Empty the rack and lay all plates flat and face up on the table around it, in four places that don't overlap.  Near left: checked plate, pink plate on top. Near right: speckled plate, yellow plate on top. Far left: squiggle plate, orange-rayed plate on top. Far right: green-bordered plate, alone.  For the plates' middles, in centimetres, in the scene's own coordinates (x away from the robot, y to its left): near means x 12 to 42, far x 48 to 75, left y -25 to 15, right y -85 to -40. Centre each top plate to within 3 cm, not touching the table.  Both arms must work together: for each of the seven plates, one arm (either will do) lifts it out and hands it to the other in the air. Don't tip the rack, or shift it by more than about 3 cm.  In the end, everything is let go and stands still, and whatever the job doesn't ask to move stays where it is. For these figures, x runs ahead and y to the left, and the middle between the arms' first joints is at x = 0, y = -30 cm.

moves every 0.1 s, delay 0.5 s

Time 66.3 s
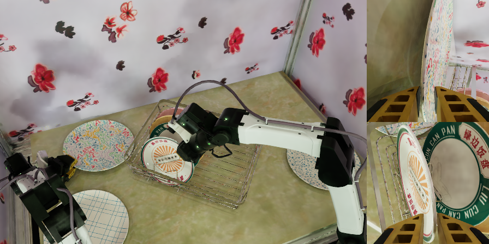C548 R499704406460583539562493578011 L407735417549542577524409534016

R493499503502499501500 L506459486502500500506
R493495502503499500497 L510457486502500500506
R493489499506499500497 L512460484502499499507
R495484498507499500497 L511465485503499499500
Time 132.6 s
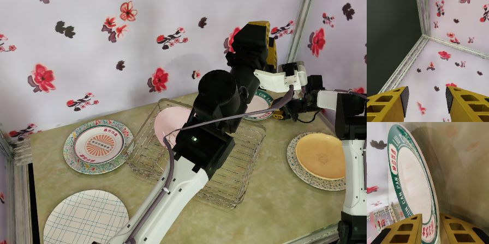C548 R584739482428558537551581472016 L537586384547458578542588522042

R489449486500497490505
R474439491503496485505
R457435493505495479506
R443435494505493476500
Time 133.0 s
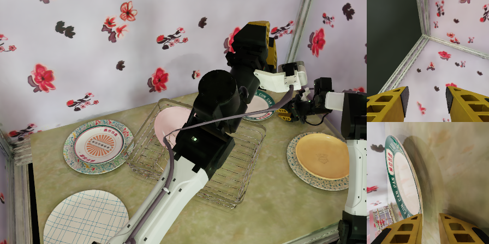C548 R592740480428558538551581472016 L537586384547458578542588522042

R447442492505494476505
R459450490504497477500
R472458488503499478500
R476459486503500479500
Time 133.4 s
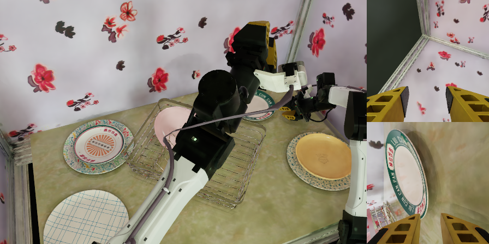C548 R591733477434566536559576471021 L537586384547458578542588522042

R476456485505500479500
R473459483505499480500
R472460479505498480506
R474461477506497480506
